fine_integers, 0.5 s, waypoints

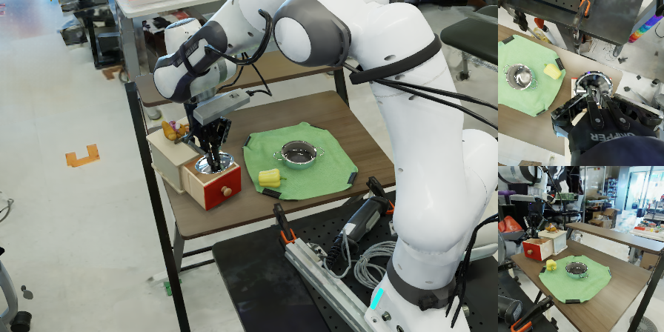R 510 256 137, -24 -10 -96, -37 93 -1, 17. Camera -466 493 1044, 69 -23 -68, -32 -95 0
50993,25582,13702,5390,-28265,839,1697

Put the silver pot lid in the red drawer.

54369,26900,10481,5182,-27748,828,48
